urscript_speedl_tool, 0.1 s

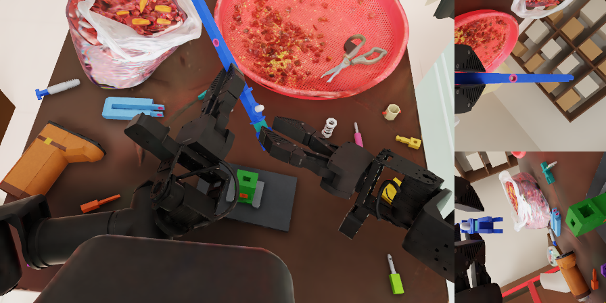R 80 586 340, -78 15 60, -61 -40 -69, 41. L 6 533 420, 30 8 95, 65 -74 -14, 16. Camera 819, 0 89 45, 100 0 0

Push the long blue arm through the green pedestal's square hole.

speedl(in_tool([0.004, -0.005, 0.044, 0.00, 0.00, 0.00]), a=5) # right
rq_move(159) # right
speedl(in_tool([0.000, 0.000, 0.000, 0.00, 0.00, 0.00]), a=5) # left
rq_move(255) # left
